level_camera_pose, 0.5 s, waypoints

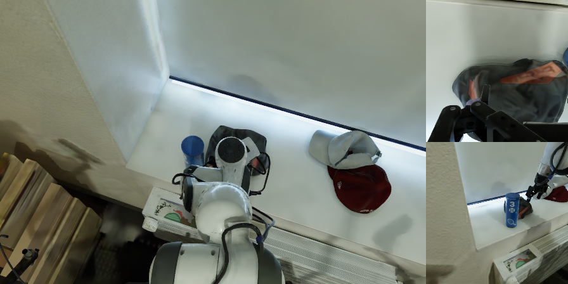R 71 1162 478, 4 97 24, -97 -2 23, 88. Camera 1311, 1 89 45, 100 -1 0
R518791369504597524403498523088

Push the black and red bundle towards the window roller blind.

R519809370503598519402498522088
